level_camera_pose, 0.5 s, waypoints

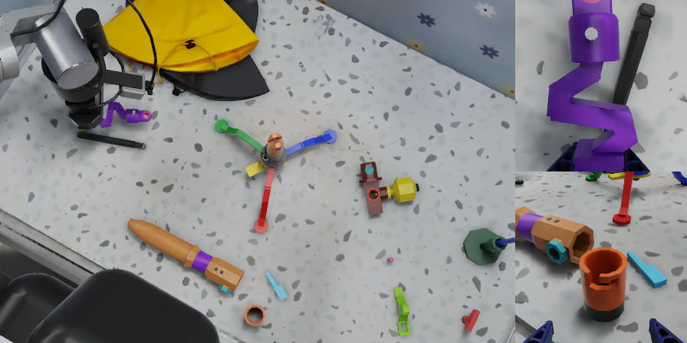R 0 1267 -97, -12 27 96, 99 0 12, 64. L -310 1233 339, 1 99 -13, 6 -13 -99, 28. Camera 1317, 0 98 18, 100 0 0
R500817226488527596599500512064 L422808335501599487506487401028

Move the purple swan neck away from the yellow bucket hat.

L411811310503583444509444418000
